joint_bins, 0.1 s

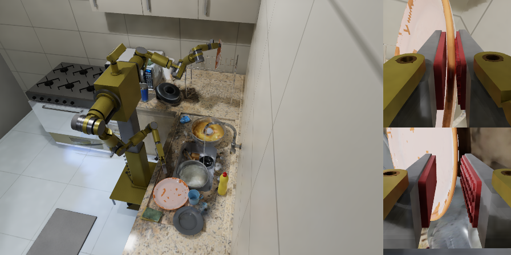R joints -97 112 -154 72 -65 -118 22, 370 -288 214, 42 -71 -56, -28 49 -83, 18. L joints -159 -92 130 -73 44 122 -83, 607 576 784, 36 88 -31, 89 -22 41, 6. Camera 763 -1246 1634, -15 71 -69, 98 20 0

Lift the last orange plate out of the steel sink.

129 127 130 126 129 131 129 61 129 134 125 123 127 126 132 0
